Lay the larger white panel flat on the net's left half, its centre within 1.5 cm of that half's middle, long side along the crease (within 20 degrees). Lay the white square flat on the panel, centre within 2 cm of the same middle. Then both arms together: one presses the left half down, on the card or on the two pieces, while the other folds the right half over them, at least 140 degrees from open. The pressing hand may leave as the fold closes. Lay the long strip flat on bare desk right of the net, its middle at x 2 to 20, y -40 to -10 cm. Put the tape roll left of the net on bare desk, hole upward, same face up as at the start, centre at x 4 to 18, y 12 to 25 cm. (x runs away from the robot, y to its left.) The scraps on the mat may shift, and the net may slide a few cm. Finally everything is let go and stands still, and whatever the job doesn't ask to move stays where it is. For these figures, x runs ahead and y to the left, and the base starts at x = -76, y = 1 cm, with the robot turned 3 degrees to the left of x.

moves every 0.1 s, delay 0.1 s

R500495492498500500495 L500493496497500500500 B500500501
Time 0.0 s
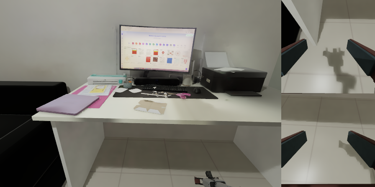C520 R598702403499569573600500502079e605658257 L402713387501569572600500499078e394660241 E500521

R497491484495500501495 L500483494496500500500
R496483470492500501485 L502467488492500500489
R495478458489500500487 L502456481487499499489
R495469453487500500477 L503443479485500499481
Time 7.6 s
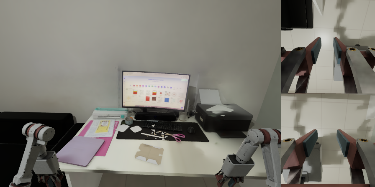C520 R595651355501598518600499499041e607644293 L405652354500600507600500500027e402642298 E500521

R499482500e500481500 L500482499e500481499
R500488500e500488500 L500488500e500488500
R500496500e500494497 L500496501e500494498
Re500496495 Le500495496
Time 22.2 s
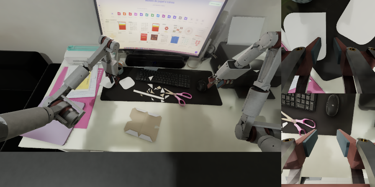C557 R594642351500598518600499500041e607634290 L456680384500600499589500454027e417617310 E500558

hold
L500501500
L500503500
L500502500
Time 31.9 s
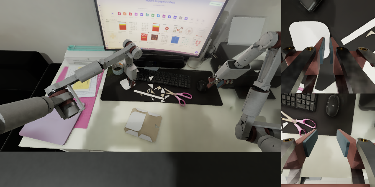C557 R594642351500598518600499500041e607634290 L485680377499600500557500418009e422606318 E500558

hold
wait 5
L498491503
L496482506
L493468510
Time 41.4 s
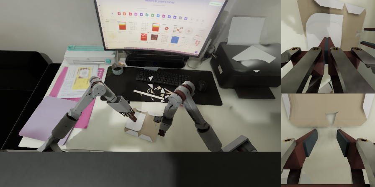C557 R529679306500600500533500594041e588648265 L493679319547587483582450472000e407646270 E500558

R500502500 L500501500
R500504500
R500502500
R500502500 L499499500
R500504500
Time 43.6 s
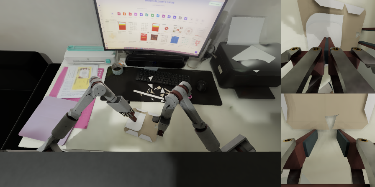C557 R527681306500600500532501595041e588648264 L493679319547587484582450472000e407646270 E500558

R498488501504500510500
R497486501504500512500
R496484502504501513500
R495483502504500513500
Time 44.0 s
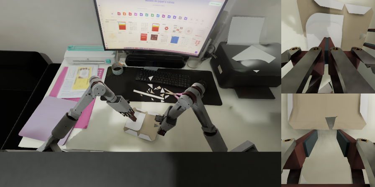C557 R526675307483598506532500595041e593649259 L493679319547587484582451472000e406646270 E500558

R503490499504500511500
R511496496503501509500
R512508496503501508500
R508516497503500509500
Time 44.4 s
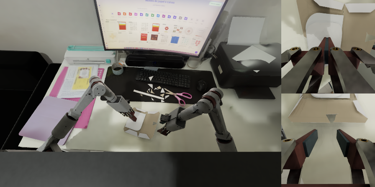C557 R526672307468594511532500595041e599651251 L493679319547587484582450472000e407646270 E500558

R502518498501500505500
R496517501500501502500
R495509501 L500501500
R499503498
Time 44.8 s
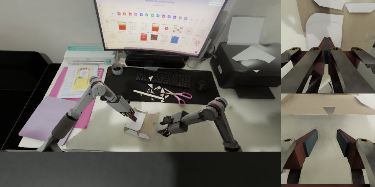C557 R526678307462591513533500594041e606651242 L493679319547587484582450472000e407646270 E500558

hold
hold
R494494502501500504500
R488487505503500507500
R485483506503500509500
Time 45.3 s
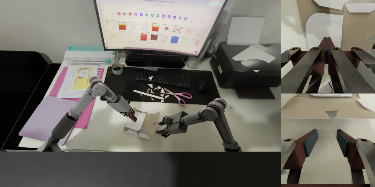C557 R524676308457589515533500595041e606651240 L493679319547587484582450472000e407646270 E500558

R483481506504499511500
R480480507503500508500
R476480507501500504500
R471481510499500498500
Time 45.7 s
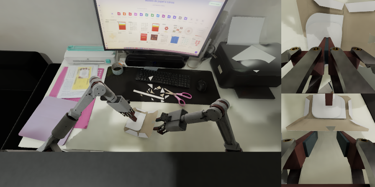C557 R515668311447583518532500595041e601651243 L493679319547587484582450472000e407646270 E500558

R471485510497500492500
R471489510498499491500
R473495509498499491500
R477499508497500492500
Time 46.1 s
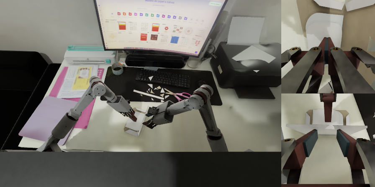C557 R506664314457589515532500595041e588650256 L493679319547587484582450472000e407646270 E500558

R479499507498500493500
R487499504499499496500
R495498501
hold
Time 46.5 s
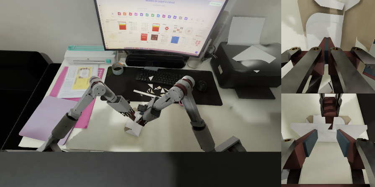C557 R499664316465593512532500595041e578647265 L493679319547587484582450472000e407646270 E500558

hold
hold
R498501500500501499500 L499493501
R495503501499501497500 L498487503
R494503501499500497500 L491483515502500505500
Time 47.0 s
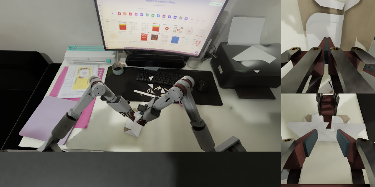C557 R498665316466593512533500595041e576646266 L492678319546587483582451472000e407645273 E500558

R493502502499500497500 L484480526504499509500
R491506503498500495500 L479476538505499511500
R489508504498500493500e488490520 L475474544505499513500
R488510503497500491500e487488524 L479475552508495512500
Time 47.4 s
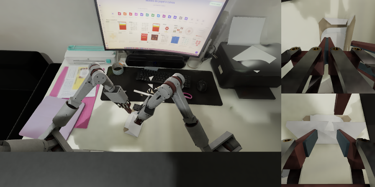C557 R495668318474596509533500594041e571644270 L483668333531594488590467470000e408638285 E500558

R489512504497499490500 L482479556511491510500
R490512504497499491500 L485485557511489509500
R491512503497500492500 L488488558511488508500
R493510502498500494500 L489488558512488508500
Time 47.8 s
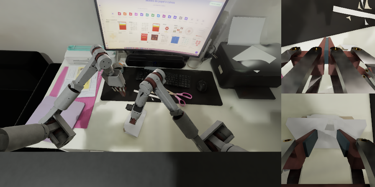C557 R491673319487599505532500595041e566639277 L476662357518598508597484482000e410629299 E500558

R495510501498500495500e497492514 L488488558512488508500
R500496500e502492517 L489492559512488508500
R505482500 L491496559512488509500
R512473497 L493501555509493505514
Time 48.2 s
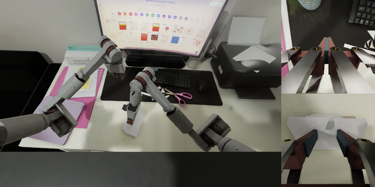C557 R490672318492600503532500595041e564636282 L471659382502596527600499499000e412621307 E500558

R520470495 L496504552506498501514e499479518
R529483516500500499500 L497508546505499500525e498481516
R537494537e530491528 L497510544505499501516
R541502548500501497493e535488531 L498508531503500501514
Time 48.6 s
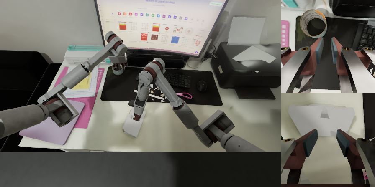C557 R502664324492600502532501595041e570633288 L469663403500593536600500501025e413614313 E500558

R541505552500500496492 L499506519502500500507
R539506552499500497491 L500502509
R539506552499500497495 L500500502
R534505546499500497495
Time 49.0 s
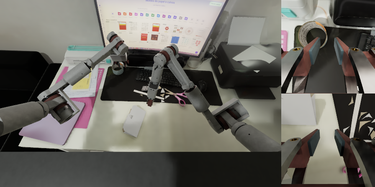C557 R516666343497600501531500595031e580629298 L470664408500593537600500501031e413612315 E500558

R529504538 Le494494505
R521503527 Le493494505
R514502517500501499500 L498499501
R507501508
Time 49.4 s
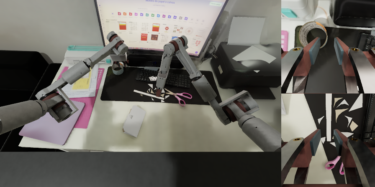C557 R527668357499600500531500595028e586624304 L469664408500593537600500501031e412611315 E500558

R501500502
hold
hold
hold
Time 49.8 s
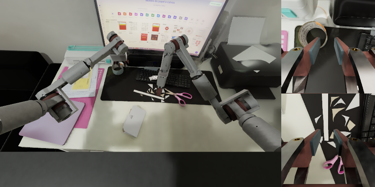C557 R528668358499600500532500595028e587624305 L470664408500593537600500501031e412611316 E500558

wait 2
R499506499 L500507505
R498512499500499499500 L500513509
R497519499499498499500 L499518510500500501500
R496523500 L500521510
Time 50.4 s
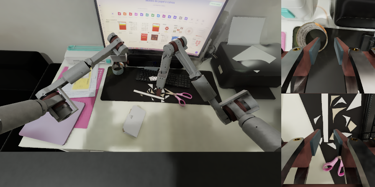C557 R527673359500600500530500595028e586625304 L469669411500593537600500501031e413610316 E500558

R498520499 L500519508
R500515498 L499515505
R500508499 L499508503500500500469
R501502499 L500503501500500500469e498495503
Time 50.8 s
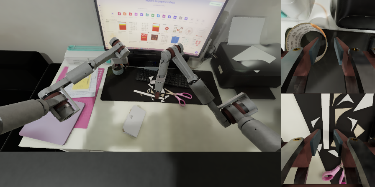C557 R526679358500600500530500595028e586626302 L469675414499593537600500501020e414610316 E500558

L501500500500500500481e498495503
hold
hold
hold
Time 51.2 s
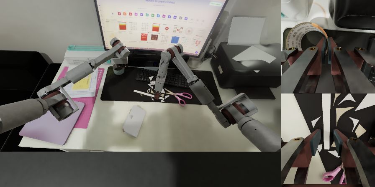C557 R526679358500600500530500595028e586627302 L470675414500593538600500501004e414609317 E500558

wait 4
R499501500
R500504500
R500504500
R500504500
R500503500
R500502500
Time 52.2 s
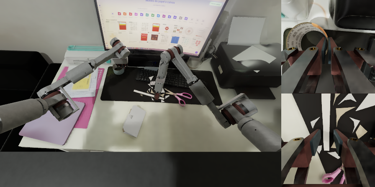C557 R526680358500600500530500595028e586627302 L470675414500593538600500501004e414609317 E500558

R500501500500499500483
R500500500500499500483
R500500500500500500488
hold
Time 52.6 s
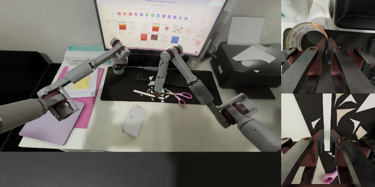C557 R526680358499600500529500596013e586627302 L470675414500593538600500501004e414609317 E500558

hold
hold
hold
R500500500
R500499500
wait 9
R501490499 L499493497
R501481499 L499485494
R501470499 L498482481500497500497
R502460498 L496483468500494500497
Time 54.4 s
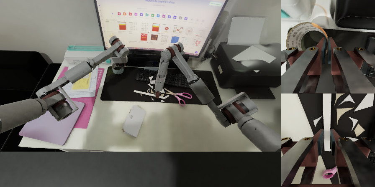C557 R527674357500600499529500596013e587626303 L469669410498593538600500503004e412611315 E500558

R511462491 L494492456500492500497
R519469482 L493500447500491500497
R532485471e521516484 L493504444499490500497
R541498462e530524473 L493503444499490500497
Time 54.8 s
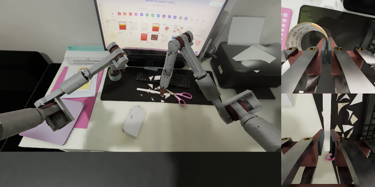C557 R534661350500600500529500596013e592626302 L466668389493593537598501518004e409621307 E500558

R545504457 L494502444500490500497e506533465
R545503457 L494503444500490500497e510533462
R545503458 L497504443499490499497
R545503458 L495503444500490499497
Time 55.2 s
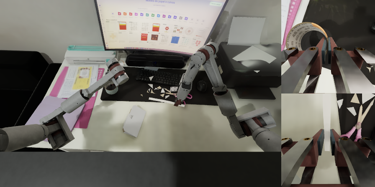C557 R551661334500600500528500596013e604634291 L463668369487593535595501531004e410632295 E500558

R542506461 L494503444500490500497
R538508464 L494502444499491500497e515524457
R528517473 L495503448499491499497e517523455
R519526482 L497505451499491499497
